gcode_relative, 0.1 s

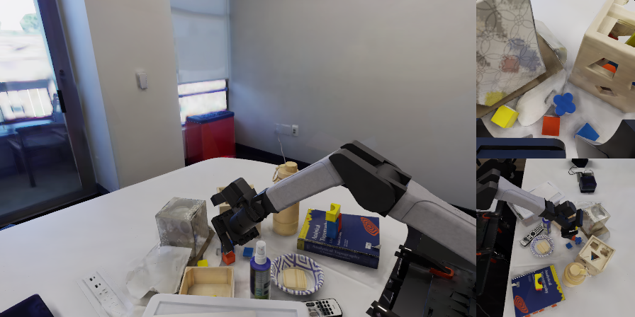R 621 5 65, 65 -15 -74, -21 -98 1, 59. Camera 174 512 619, 60 -71 -37, -77 -63 -2

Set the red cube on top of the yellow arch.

G91 G1 X0.4 Y0.1 Z-0.2 A0.0 B0.0 C0.0 S59.1
